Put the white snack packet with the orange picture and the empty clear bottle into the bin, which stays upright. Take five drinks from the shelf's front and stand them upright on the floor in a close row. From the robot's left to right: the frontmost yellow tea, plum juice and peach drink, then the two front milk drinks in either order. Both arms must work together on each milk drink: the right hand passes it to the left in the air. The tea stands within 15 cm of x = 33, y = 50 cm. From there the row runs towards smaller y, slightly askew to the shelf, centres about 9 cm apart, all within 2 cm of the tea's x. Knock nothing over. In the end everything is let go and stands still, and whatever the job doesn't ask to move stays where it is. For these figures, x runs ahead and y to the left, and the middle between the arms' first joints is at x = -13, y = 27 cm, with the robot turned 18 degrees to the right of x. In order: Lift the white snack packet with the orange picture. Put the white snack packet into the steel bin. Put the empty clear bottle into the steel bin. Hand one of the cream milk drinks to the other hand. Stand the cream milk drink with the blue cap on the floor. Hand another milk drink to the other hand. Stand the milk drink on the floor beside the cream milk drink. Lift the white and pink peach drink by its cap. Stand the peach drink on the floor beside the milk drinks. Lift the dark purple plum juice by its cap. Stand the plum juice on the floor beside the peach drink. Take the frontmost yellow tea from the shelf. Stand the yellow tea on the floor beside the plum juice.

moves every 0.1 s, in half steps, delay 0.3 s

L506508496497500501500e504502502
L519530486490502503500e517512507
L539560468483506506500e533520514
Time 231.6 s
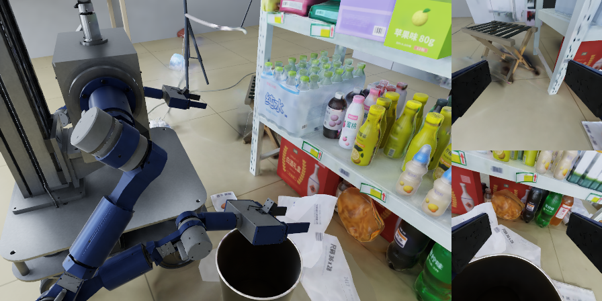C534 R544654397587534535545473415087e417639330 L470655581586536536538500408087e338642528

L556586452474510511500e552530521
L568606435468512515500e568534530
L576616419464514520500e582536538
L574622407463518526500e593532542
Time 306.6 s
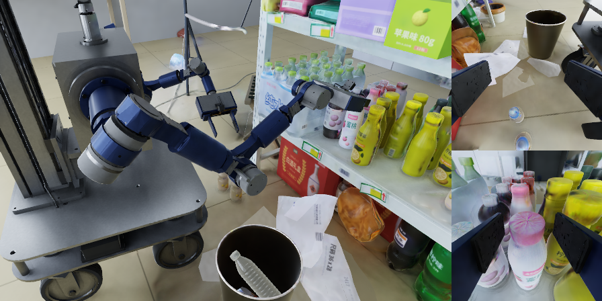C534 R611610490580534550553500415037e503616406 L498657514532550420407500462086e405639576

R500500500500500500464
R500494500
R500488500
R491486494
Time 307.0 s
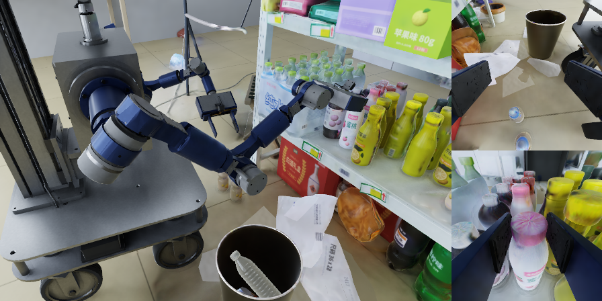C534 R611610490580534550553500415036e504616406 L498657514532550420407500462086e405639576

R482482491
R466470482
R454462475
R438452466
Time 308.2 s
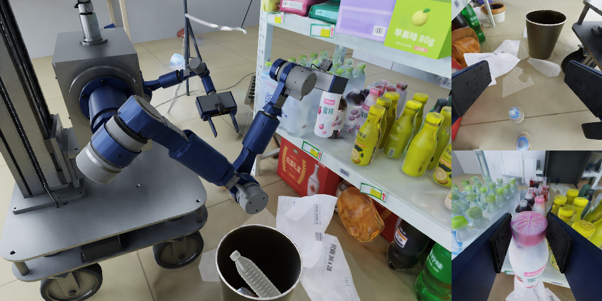C534 R577585474563535569574500433036e506621395 L498657514532550420407500462086e405639576

hold
hold
hold
R488516514499496497490e490512498
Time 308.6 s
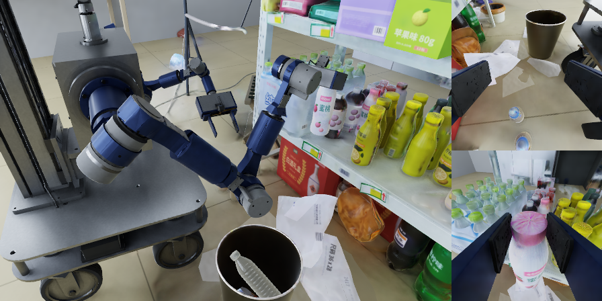C534 R576584473562536570575500434036e507622392 L498657514532550420407500462086e405639576

R450566553493480495490e470538490
R394626595489462495490e446566480
R337666619488450497490e421584470
R290680618493444501490e403588463
R262662602502442505490e394580457
R263632574509450510490e394566457
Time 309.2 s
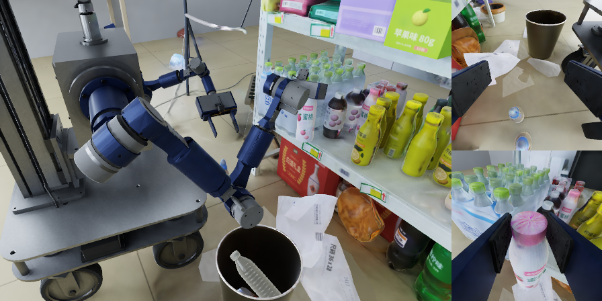C534 R555607490544539581589492455036e497632388 L498657514532550420407500462086e405639576

R298588545508462512490e413546465
R374546522505478509490e446524478
R451514508503492503490e478510491
R493502501
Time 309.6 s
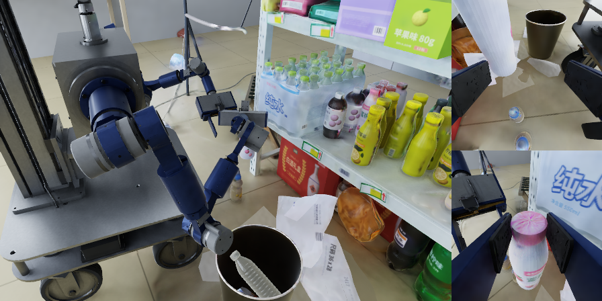C534 R507635507509537592600499490036e479645381 L498657514532550420407500462086e405639576

hold
hold
hold
L504506491500500500490
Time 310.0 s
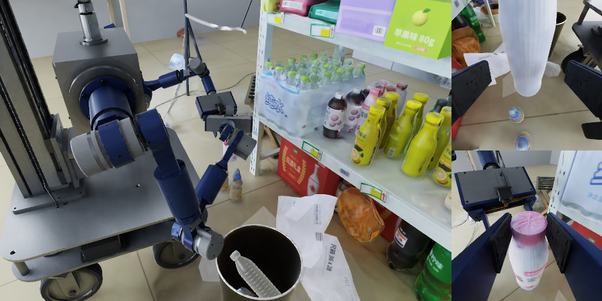C534 R501636508506536593600500494036e474647379 L498657514532550420407500462086e405639576

L509512484500500500490
L508514480
L508514480
L509514478
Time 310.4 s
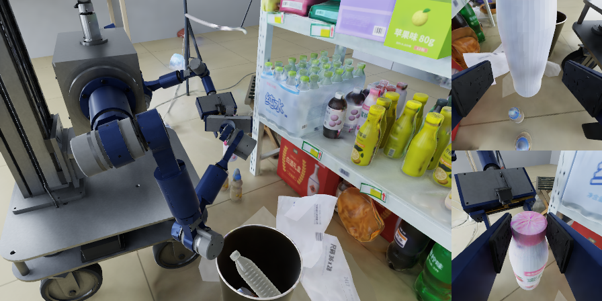C534 R501636508506536593600500494036e474647379 L499658512532550420407500463078e405639575

L509514478
L508512480
L508512480
L507510483
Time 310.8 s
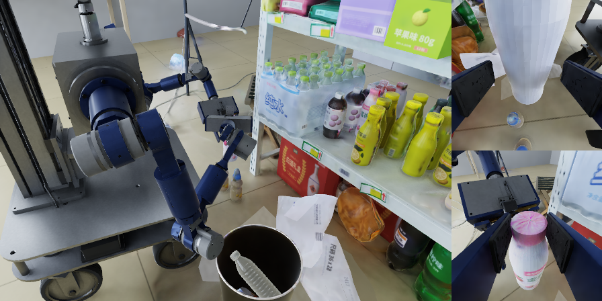C534 R501636508506536593600500494036e474647379 L501661508532550420407500463078e407640573

L504508484
L503504493500500500460
L501502498500500500460
L500500500500500500460
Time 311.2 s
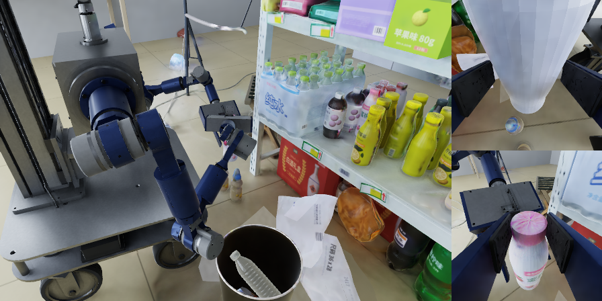C534 R501636508506536593600500494036e474647379 L502663504532550420407500463078e408641570

L500500500500500500460
L500500500500500500460
R500500500500500500525
R498500499500500500525
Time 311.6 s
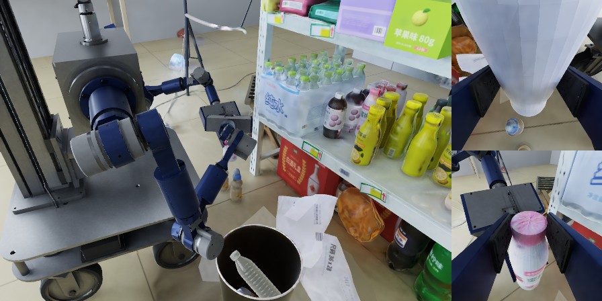C534 R501636508506536593600500494036e474647379 L502664504532550420407500463057e408641570

R500498500502500501516
R500504500
hold
hold
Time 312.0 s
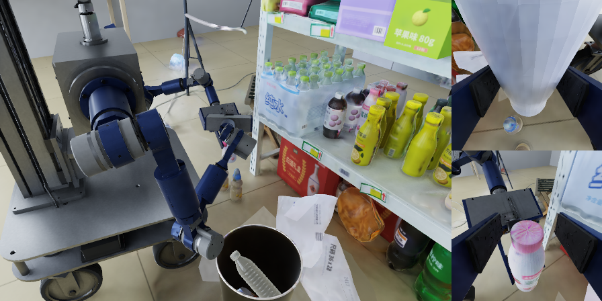C534 R501635508506534594600500494060e474647379 L502665504531552420407499463057e408641570

R499494491 L494492509
R498488480 L489486517
R499476461 L480476533
R500466446 L473468545
R512454429498516499489 L464454563500484500490
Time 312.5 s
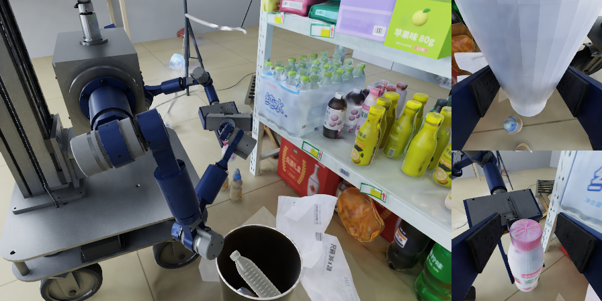C534 R501633507506534594600500494060e474647378 L501664506532551420407499463057e406641572

R519444415498534499489 L456446577500468500490
R512468449501522498495 L472470547503480499490
R503494488 L491496511
hold
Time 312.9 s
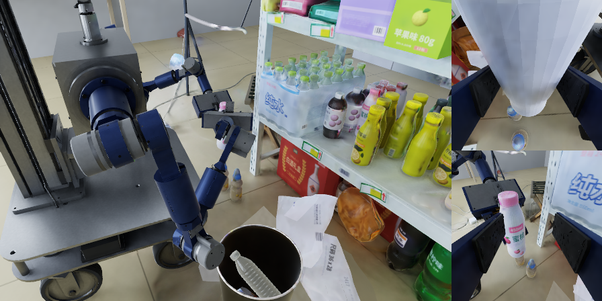C534 R503623492517534592598500481051e475648373 L493653519541551424412499452057e399640577

hold
hold
L506506507500498500490e499502497
L517516522499494497490e494508487
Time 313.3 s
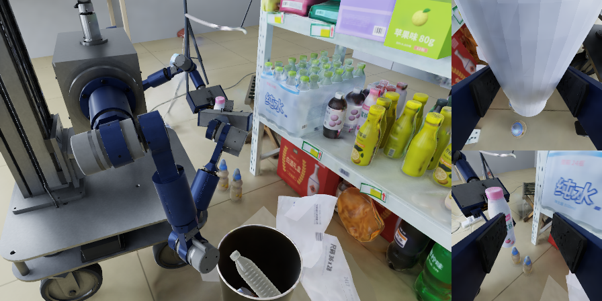C534 R503622490520534592598500479050e473649372 L492653520542551426413500450057e393641578

L529532540498488495490e491516475
L537552558497484492490e485522462
L535574574499480493490e484526450
L524594583498476495490e481528440
L509614584497474497490e477528435
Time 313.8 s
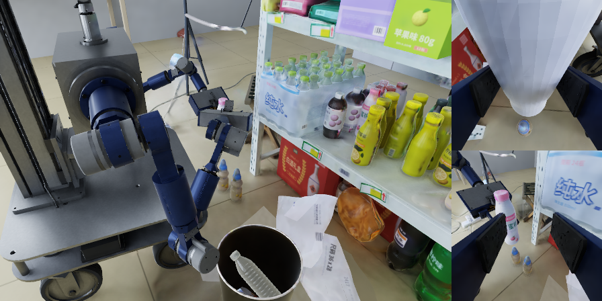C534 R504622490520534592598500479050e473649372 L498659528550549429417503444057e392644573

L488630577497474501490e476524432
L465642566498476504490e477522430
L446646549500478506490e474518431
L432642530497478507490e475514434
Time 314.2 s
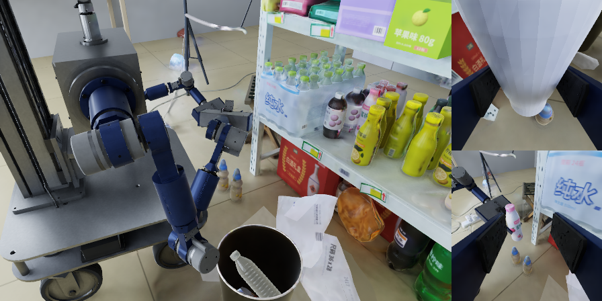C534 R504622490520534592598500479050e473649372 L500683546564546439429505430057e387649560

L424630512496480509490e477510439
L430606497496486509490e482506449
L443578492498490506490e487504462
L466542493498494504490e492502477
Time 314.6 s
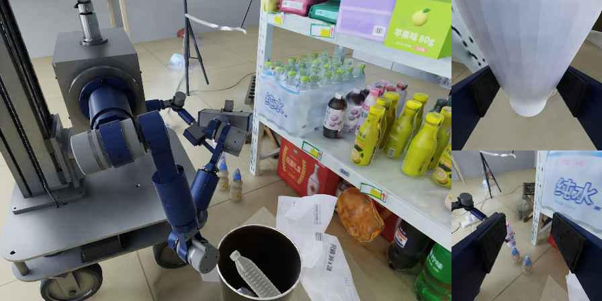C534 R504622490520534592598500479050e473649372 L487712554571549449441502419057e383652547

L486516497e497500490
hold
hold
hold
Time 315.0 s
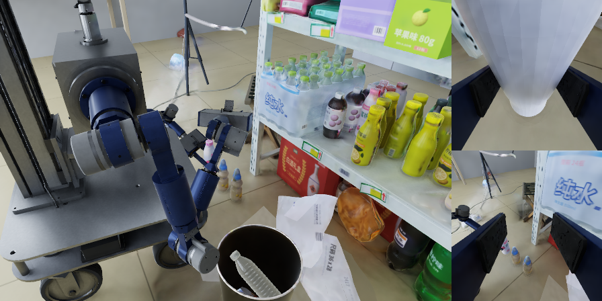C534 R504622490520534592598500479050e473649372 L479723553572551453445499416057e381653541

hold
L504506495
L505516493
L505518493
L507518492
L507518492
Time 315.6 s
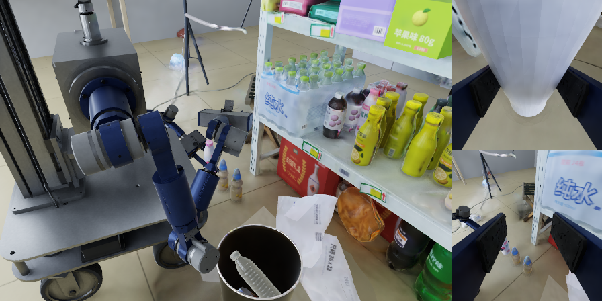C534 R504622490520534592598500479050e473649372 L479725553572551453445499416057e382653541

L507518492
L504514495
L503510497
L503506497500500500530
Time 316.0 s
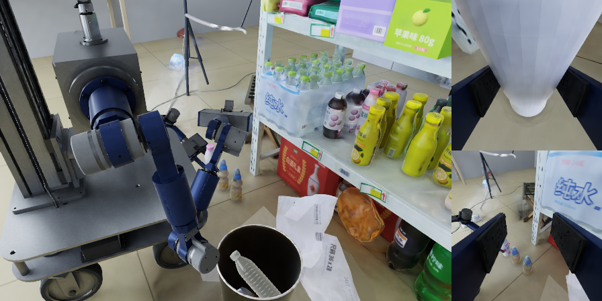C534 R504622490520534592598500479050e473649372 L480729551572551453445499416057e384653542

L501502498500500500530
L500500500500500500519
hold
hold
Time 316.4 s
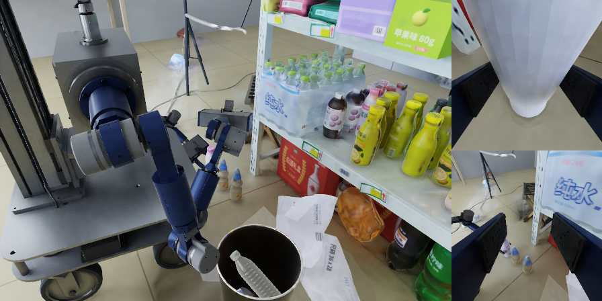C534 R504622490520534592598500479050e473649372 L481730550572550452445500416086e385653542

hold
L491494507
L483488510
L468474520
L455460527
L455440527
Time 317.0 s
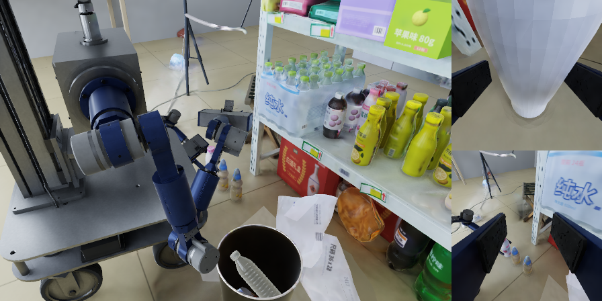C534 R504622490520534592598500479050e473649372 L480728551572550452445500416086e383653542

L455422525
L486412498502512501500
L513404473502524501500
L528398464501528498500
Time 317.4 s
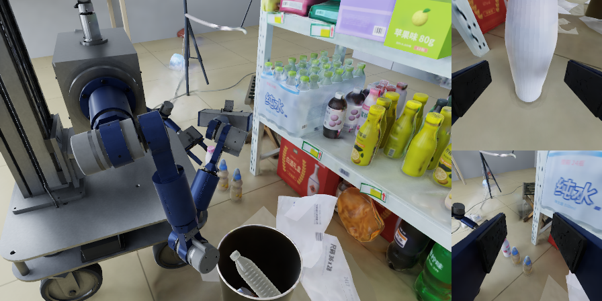C534 R504622490520534592598500479050e473649372 L471715557572550452445500416086e376653542

L528404464500528500500
L530402465500530500500
L531402467501528498500
L533400466503528499500
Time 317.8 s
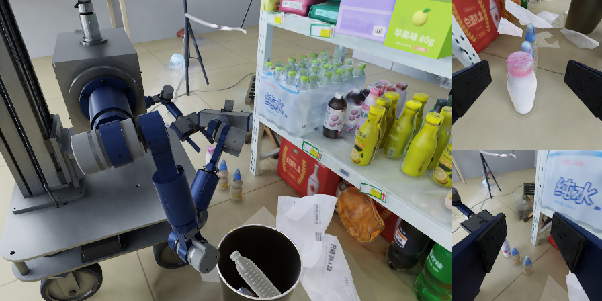C534 R504622490520534592598500479050e473649372 L475694550562550439431499428086e378652547

L532400463503528499500
L531400465501528498500
L531402465500526500500
L531400465501526498500
